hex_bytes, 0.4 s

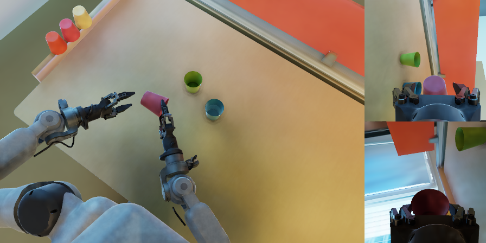R -74 1099 439, -23 6 97, -15 98 -10, 75. L -179 1079 458, 83 31 47, 26 -95 16, 80. Camera 1322, 0 94 33, 100 0 0

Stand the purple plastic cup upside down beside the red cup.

7A97F185182D80083F5CC7A28278237C07D87DC1B4
